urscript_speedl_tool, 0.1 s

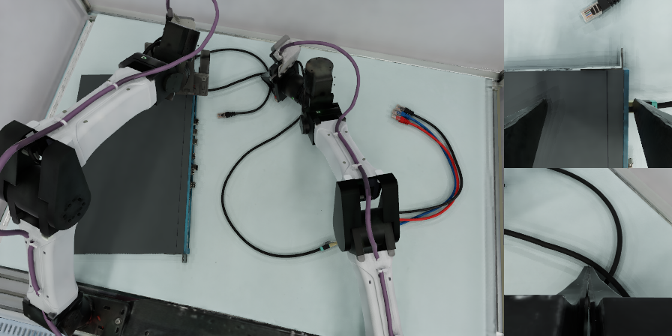R 27 733 482, -69 24 68, 71 0 71, 0. L -186 691 441, -13 75 65, 98 18 -2, 88. Camera 752, -1 95 30, 100 1 0

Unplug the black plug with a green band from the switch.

speedl(in_tool([-0.001, -0.008, 0.006, 0.04, 0.00, -0.02]), a=5) # right
rq_move(254) # right
speedl(in_tool([0.000, 0.000, 0.000, 0.00, 0.00, 0.00]), a=5) # left
rq_move(0) # left
